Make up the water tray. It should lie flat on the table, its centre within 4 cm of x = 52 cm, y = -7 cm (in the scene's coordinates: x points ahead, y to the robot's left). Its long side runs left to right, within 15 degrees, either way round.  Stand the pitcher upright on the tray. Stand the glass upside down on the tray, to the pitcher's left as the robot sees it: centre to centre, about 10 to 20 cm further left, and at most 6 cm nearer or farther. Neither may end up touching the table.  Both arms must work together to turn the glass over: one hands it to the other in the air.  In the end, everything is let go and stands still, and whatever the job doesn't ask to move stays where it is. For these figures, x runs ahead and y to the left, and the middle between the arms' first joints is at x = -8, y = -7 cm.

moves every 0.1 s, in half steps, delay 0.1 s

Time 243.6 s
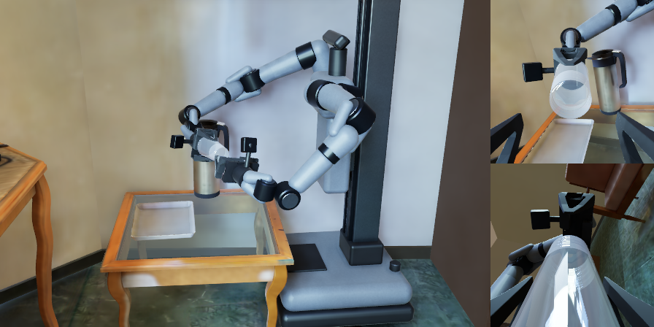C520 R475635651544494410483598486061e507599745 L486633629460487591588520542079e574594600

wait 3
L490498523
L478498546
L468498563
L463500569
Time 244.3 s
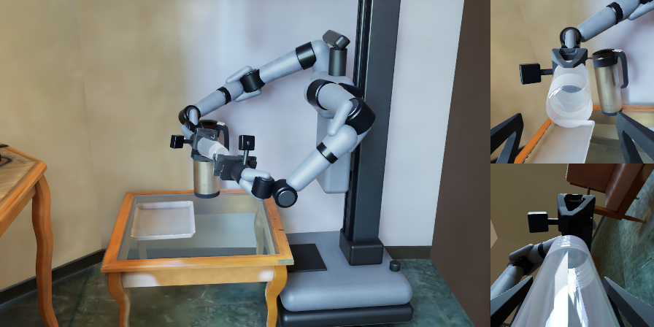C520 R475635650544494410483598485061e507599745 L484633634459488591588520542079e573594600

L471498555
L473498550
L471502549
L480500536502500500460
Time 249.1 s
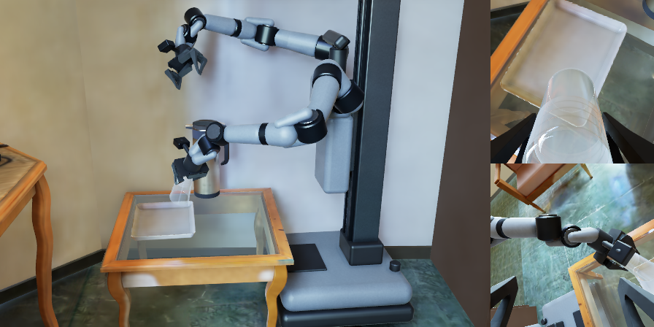C520 R454587682519558421422558523089e520558754 L447668665466580550583501555055e542604613

L464536537472494477490
L464538537472496477490
L466538537472496477490
L473540534476496482490
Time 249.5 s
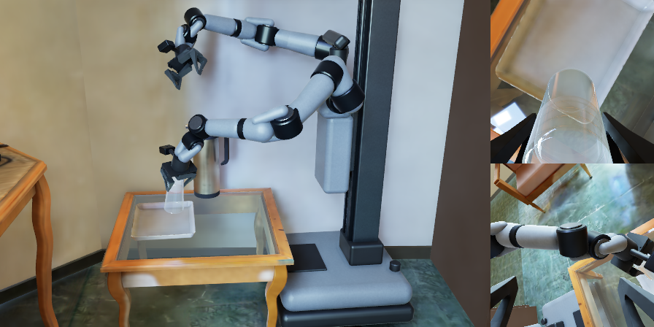C520 R454587682519558421422558523089e520558753 L439676669477592531580500559055e527605628

L479536530481498486490
L488536519485498487490
L493530509489496489490
L499524506494498495490
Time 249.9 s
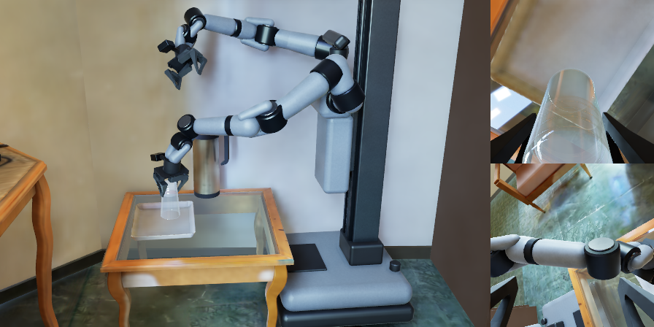C520 R453587682519558421422558523089e520558753 L434683673486597519579500561055e518605643

L504522504
L504524498
L504524498
L504522496
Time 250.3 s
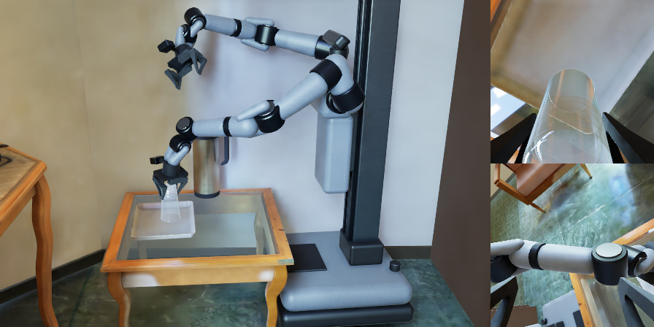C520 R453587682519558421422558523089e520558753 L434686675487598518579499561055e517606647

L505520494
L500516496
L502518496
L502516498
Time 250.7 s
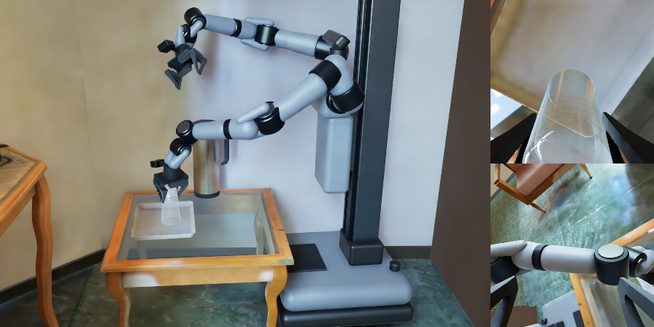C520 R453587682519558421422558523089e520558753 L434689675487598518579499561055e517608648

L504512496
L502508496
L503506494
L503506494
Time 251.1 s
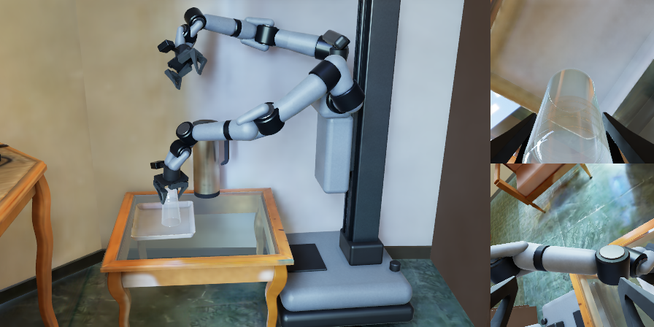C520 R454587682519558421422558523089e520558753 L434690675487598518579499561055e517608648

L504506496
L502506496
L503504494
L502502496
hold
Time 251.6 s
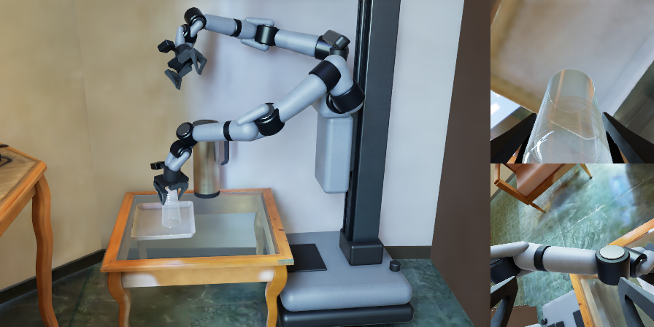C520 R454587682519558421422558523089e520558753 L434690674487598517579499562055e517609648

hold
L498516498
L495532493
L492542495
L498544502
L499532512
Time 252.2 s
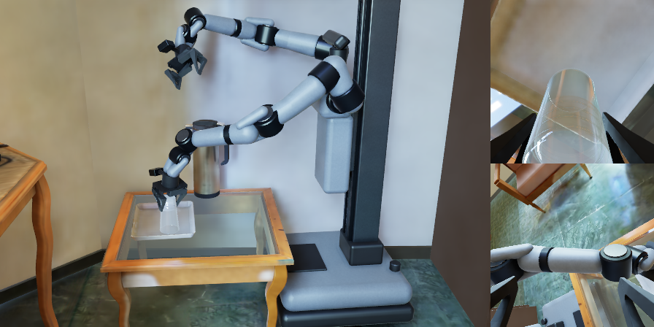C520 R454587682519558421422558523089e520558753 L433696671486598515578501563055e516611650

L501522512
L503512512502502498527
L505510507500502496527
L505510507500502496525
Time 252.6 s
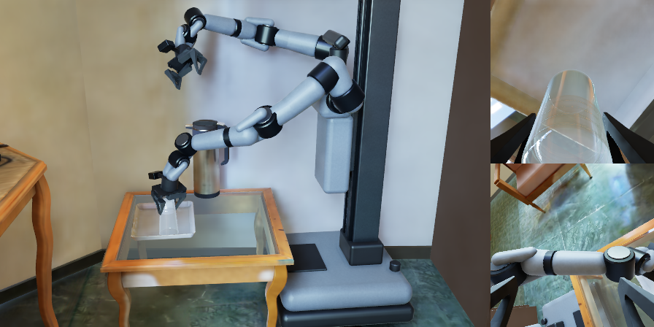C520 R454587682519558421422558523089e520558753 L432699672486598516579501562065e516612653

L503506506502500498506
L503504508
L506504505
L504504502
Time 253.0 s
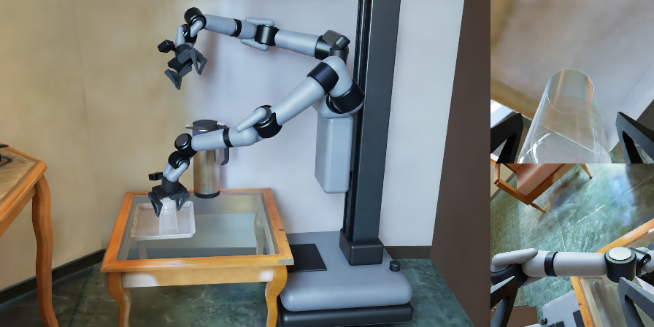C520 R454587682519558421422558523089e520558753 L432699672487598516579501562079e516612654

L502474502
L502448498
L504416504506504503500
L507400511512506505500
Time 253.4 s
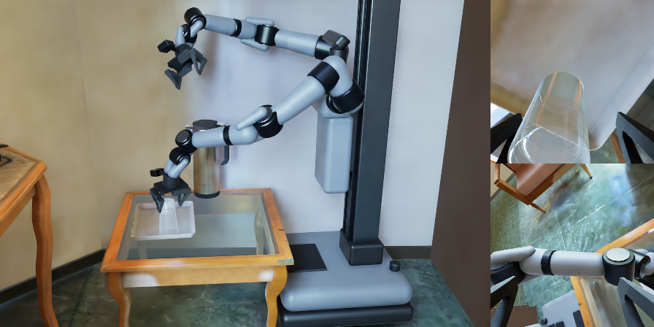C520 R454587682519558421422558523089e520558753 L434694675488598518579498561079e517611650

L524432526519510508460
L537470538525512508460
L530502521518508504466
L532508519520508504486
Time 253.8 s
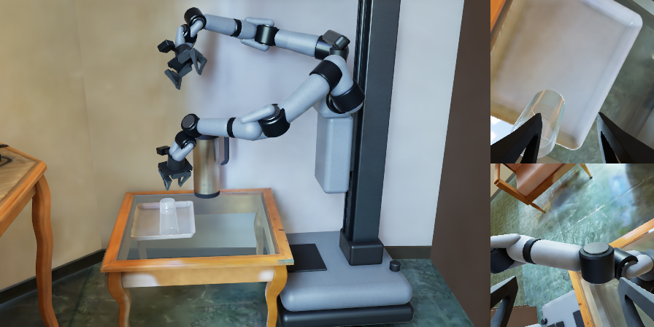C520 R454587682519558421422558523089e520558753 L438681684485593534584494554040e521608638

L535496537527512509500
L529496531520508506500
L529498529520508506500
L532492541527512509500
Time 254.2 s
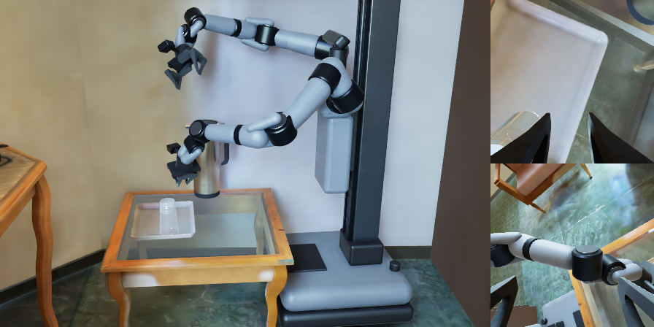C520 R454587682519558421422558523089e520558753 L444680692484586549588490546031e526612632

L529496531522508504500
L529500529520508504500
L532490543525512508500
L527494535520508506500
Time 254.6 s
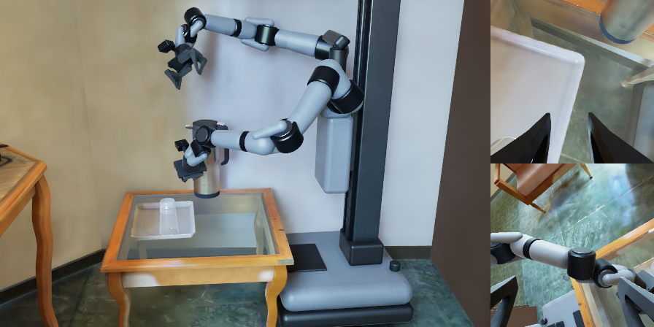C520 R454587682519558421422558523089e520558753 L449678700485576563592488536031e530616627

L531498533520508504500
L534490541527512509500
L529494533522510506500
L531500533522508502500
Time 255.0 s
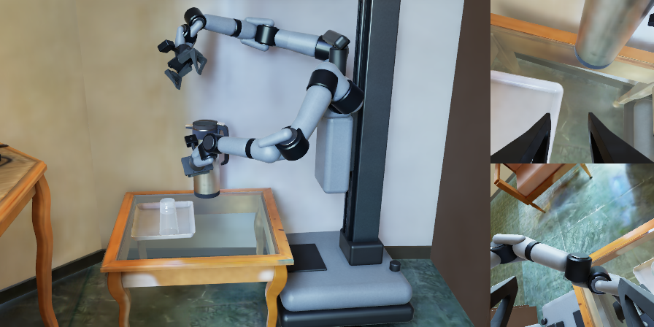C520 R454587682519558421422558523089e520558753 L455676709486563576596488527031e534621625

L538492546527512507500
L533494537522510504500
L535498537522512504500
L538492548527514507500
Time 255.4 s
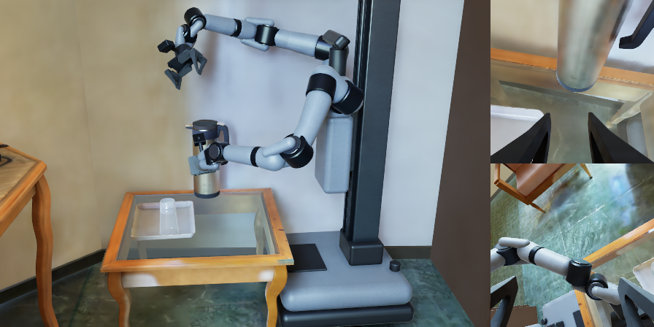C520 R454587682519558421422558523089e520558753 L461674717490550586598489518031e537627624

L531498537520510504500
L532498541520510504500
L537484556527516509500
L532490545524512506500
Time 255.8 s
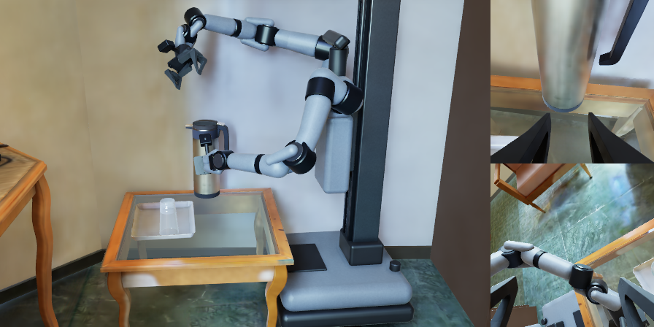C520 R454587682519558421422558523089e520558753 L467673724495535593599491509031e539632626

L532496543522512504500
L532494543524512506500
L530494541522510504500
L527494537518510504500
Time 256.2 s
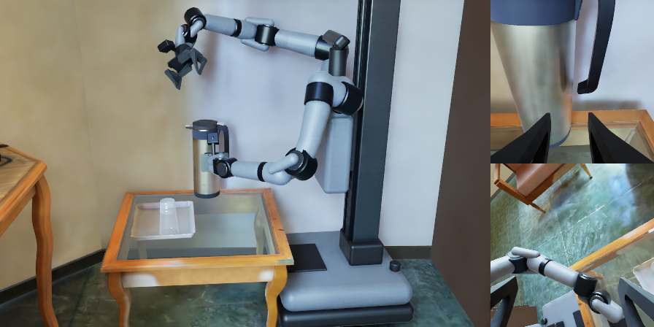C520 R454587682519558421422558523089e520558753 L473671733502519598600495499031e541639630

L521496530516508506500
L519494530516508504500
L516496524512506503500
L510496517508504503500
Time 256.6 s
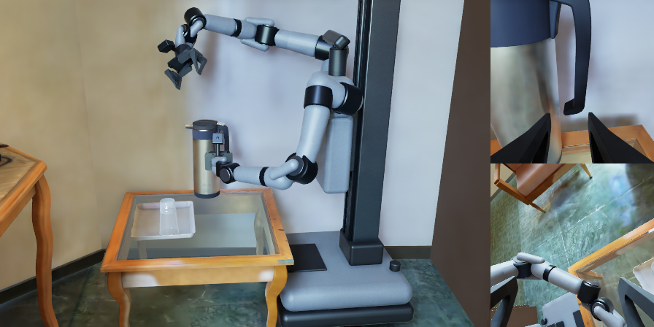C520 R454587682519558421422558523089e520558753 L477670739507508599600498494031e542644634

L509496515508504503500
L509498513508504503500
L507498511506504503500
L507498511504502500500
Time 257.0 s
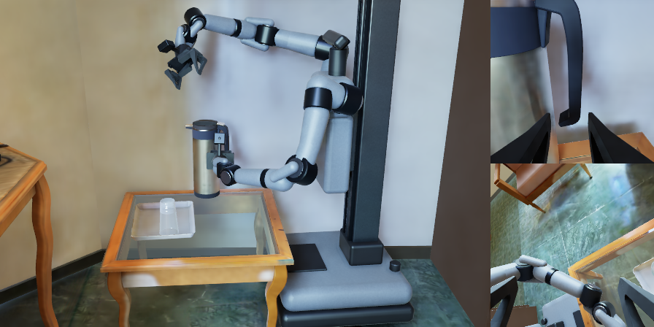C520 R454587682519558421422558523089e520558753 L479669742509503600600500491031e542646636

L505498511506502501500
L507498511506502503500
L505500507
L502498504
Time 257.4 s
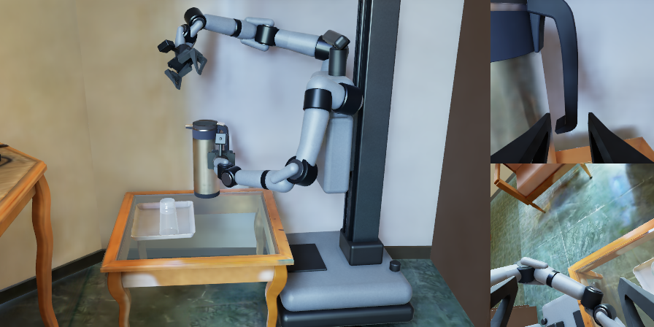C520 R453587682519558421422558523089e520558753 L480669743510500599599501490031e542648638

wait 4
L504496522
L508492541
L508490559
L512494565
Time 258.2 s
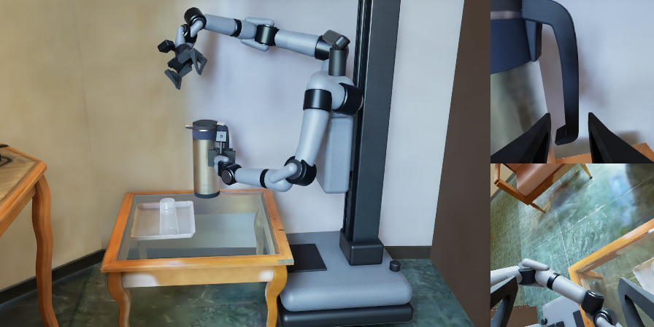C520 R453587682519558421422558523089e520558753 L481667748510500599599502490031e541648640

L506496559
L507500551
L503504528500500498469
L503504512500500498469
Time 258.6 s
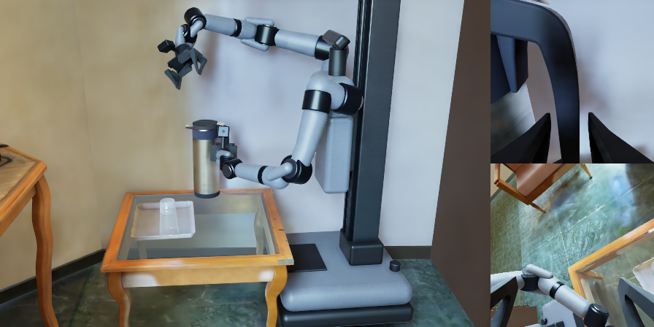C520 R453587682519558421422558523089e520558753 L482666759511500599599503489025e539650646

L500504500500500498482
L500504500498500500485
L500506500498500500485
L500504500498500500485
L500482500
L500458500
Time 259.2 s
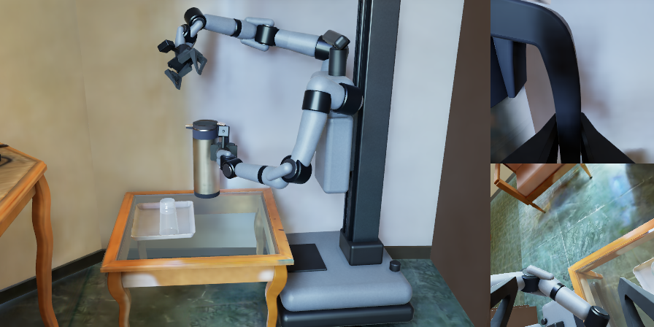C520 R453587682519558421422558523089e520558753 L482666760511500599599502489017e539650647

L500440498
L498424498
L496432504508500505490
L495440508511502507490
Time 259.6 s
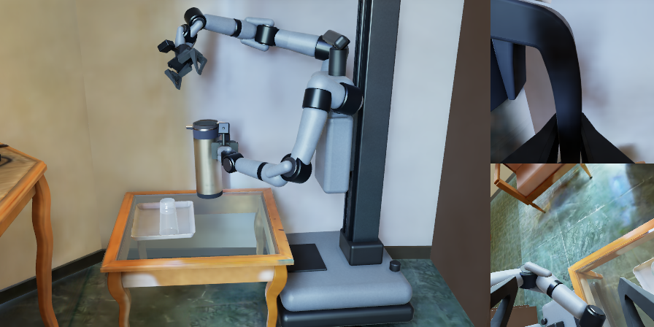C520 R453587682519558421422558523089e520558753 L483665758511505599599497489016e539648644

L497440510513502509490
L497440510513502509490
L495442510511502509490
L495442510511502509490
L495446510511502509490
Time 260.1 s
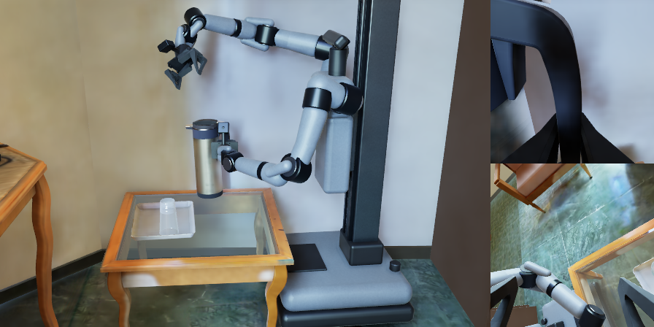C520 R453587682519558421422558523089e520558753 L483663758511505599599497489016e538647644

L497458508509500507490
L497476506
L500492504
hold
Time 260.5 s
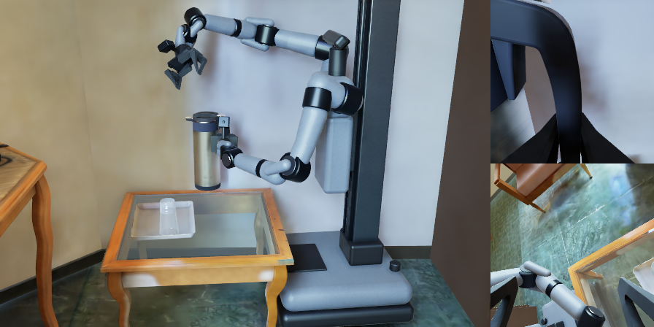C520 R453587682519558421422558523089e520558753 L483657759511501599599501489016e538647644

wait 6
L486494477
L470488455
L454490433498494502490
L451498427498486502490
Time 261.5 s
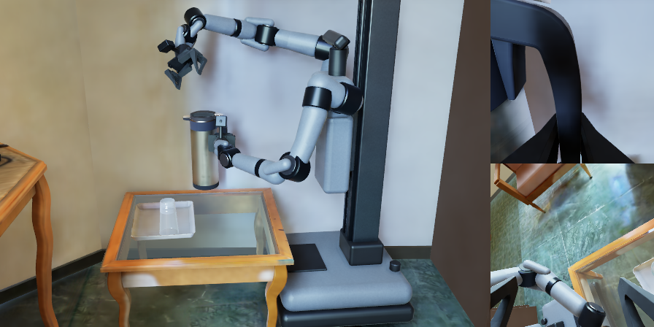C520 R453587682519558421422558523089e520558753 L479655755510500599599500490016e538646642

L461502430498486500490
L478504456498492500490
L472504453500490500490
L465502444500486500490
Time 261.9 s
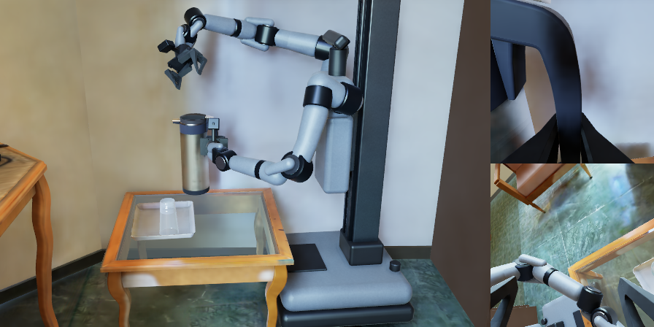C520 R453587682519558421422558523089e520558753 L472655745503501600600500497016e539644637

L455504427500480500490
L467508443498484500490
L473510447498488500490
L471506445500488500490
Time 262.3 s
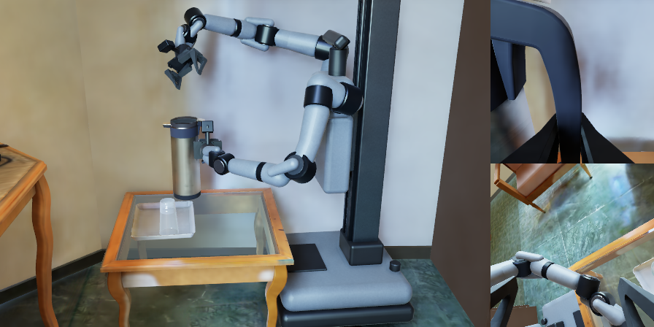C520 R453587682519558421422558523089e520558753 L464655734492501600600500508016e541643633

L458500432500482502490
L465502442498486502490
L469506445498486500490
L469508443498486500490
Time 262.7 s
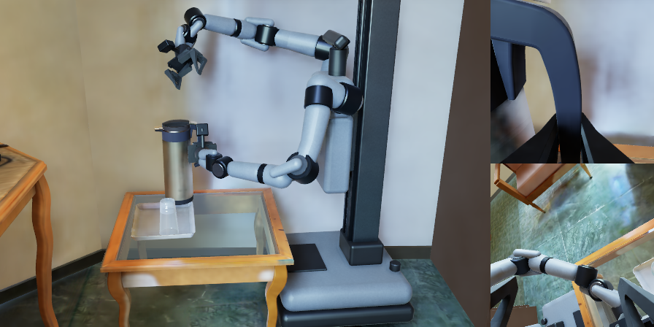C520 R453587682519558421422558523089e520558753 L457655725482500598598501518016e542642630

L457510428498482502490
L464508438498484502490
L473532449498488500490
L482556460498492500490
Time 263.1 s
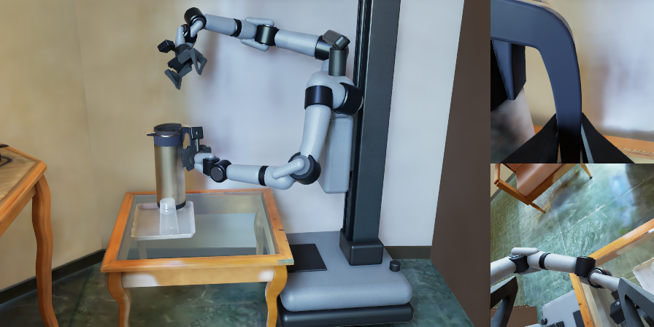C520 R453587682519558421422558523089e520558753 L451655715473500596596501527016e544642628

L487550469496494498490
L494550479
L501542494
L498538496
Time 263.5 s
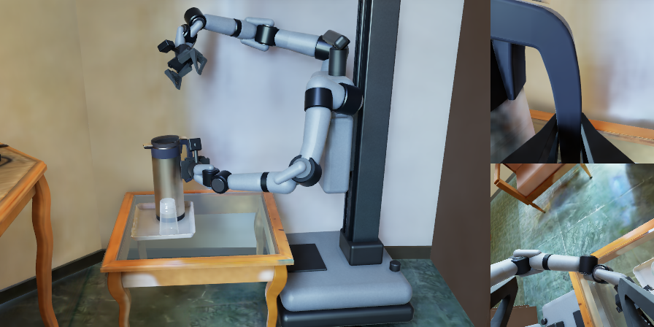C520 R453587682519558421422558523089e520558753 L449664711470501595595500530016e544644630

L501544494
L505540490496500498517
L507540487494498495517
L507540485493498493515
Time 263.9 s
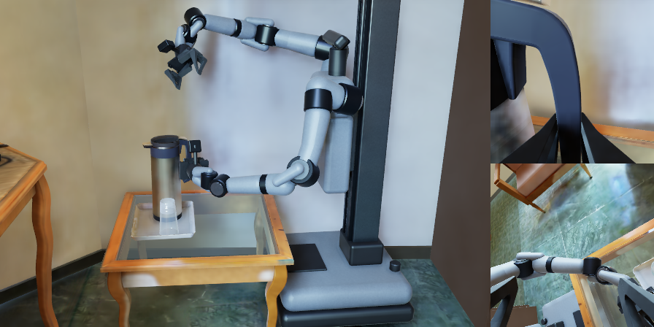C520 R453587682519558421422558523089e520558753 L447663713470496595595505530023e543646633

L511560485489500487500
L512566483489500485500
L512564483489500487500
L509550487493500489500
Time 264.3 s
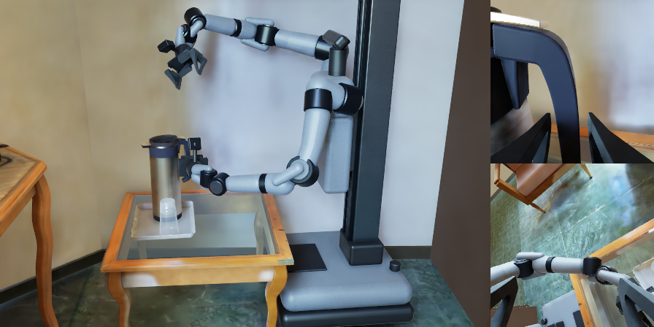C520 R453587682519558421422558523089e520558753 L447663712470496595595505530031e543646633

L517536467495500493500
L523524450496500496500
L525508430
L521492426
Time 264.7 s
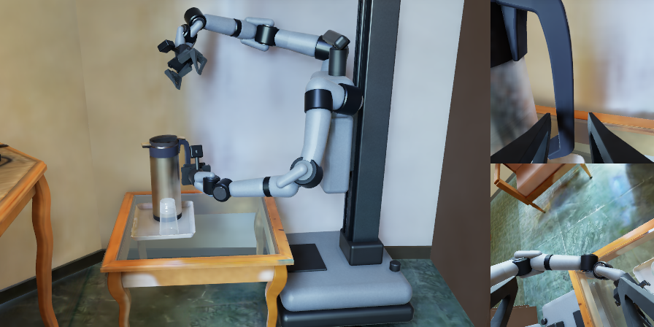C520 R453587682519558421422558523089e520558753 L450669706470500595595502530031e546645629

L516492439
L520474438
L527450432
L524436418498500500540
